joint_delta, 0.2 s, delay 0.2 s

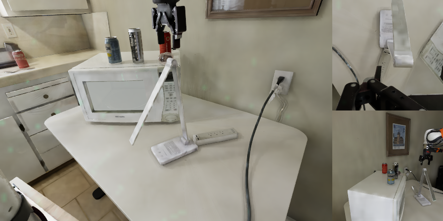R joints 4 -11 -19 -114 -3 107 17, 500 -147 428, 3 1 -100, 53 85 2, 88. Camera 12 -407 519, 75 43 -50, 47 -88 -5

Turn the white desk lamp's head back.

R497516500520494482519501
